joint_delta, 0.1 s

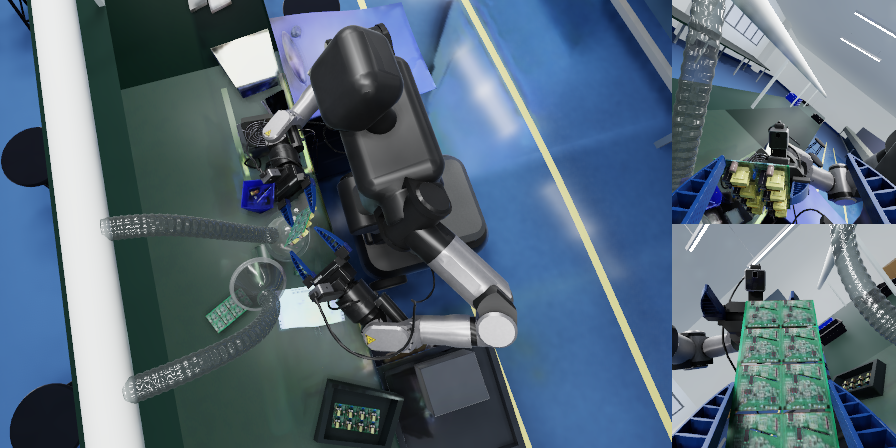R joints -9 -29 31 -106 48 -56 26, 230 86 368, -1 96 26, 78 17 -60, 77. L joints 52 71 24 -132 2 -53 -7, 237 181 468, 43 -90 12, -72 -25 65, 101. Camera 217 368 1385, -7 -23 -97, -96 28 0

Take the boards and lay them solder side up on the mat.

R517473510492538499475459 L500500500500500500500501
